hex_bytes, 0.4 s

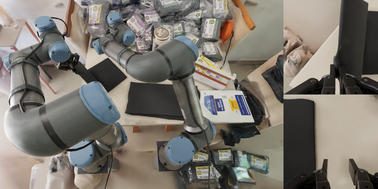R -144 880 764, 0 100 0, 73 0 68, 36. L -387 739 539, 0 100 0, 73 0 68, 8. Camera 964, 1 89 46, 100 -1 0

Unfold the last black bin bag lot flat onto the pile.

7F26EA8C880080080098B8008008007FC8017F9FFA
